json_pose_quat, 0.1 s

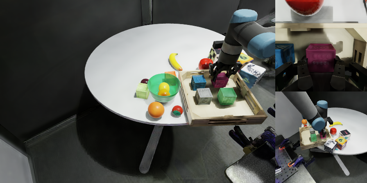R 506 -19 54, 0 0 -100, -45 -89 0, 45. Camera 142 553 587, 65 -26 -71, -44 -89 -8
{"arm": {"position": [0.506, -0.019, 0.054], "rotation": [0.001, -0.973, 0.231, -0.002], "gripper": 0.045}}

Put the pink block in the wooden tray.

{"arm": {"position": [0.506, -0.019, 0.050], "rotation": [0.001, -0.973, 0.232, 0.000], "gripper": 0.005}}
